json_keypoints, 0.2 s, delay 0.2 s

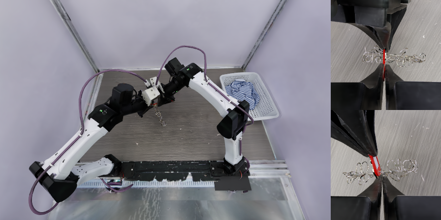R 281 62 229, -27 76 -59, 95 33 -1, 2. L 254 93 262, 53 -67 -52, -84 -50 -21, 3. Camera -112 15 856, 49 2 -87, 0 -100 -3
{"right": {"points": [312.8, -29.2, 300.6, 270.3, 58.2, 229.3, 291.5, 65.5, 229.2]}, "left": {"points": [190.8, 174.2, 324.1, 244.2, 87.4, 259.6, 264.0, 99.2, 264.4]}}

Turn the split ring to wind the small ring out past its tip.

{"right": {"points": [313.0, -29.0, 300.6, 271.7, 58.8, 229.3, 290.6, 65.3, 229.2]}, "left": {"points": [190.8, 174.2, 324.1, 245.6, 88.3, 259.9, 262.4, 98.3, 264.0]}}
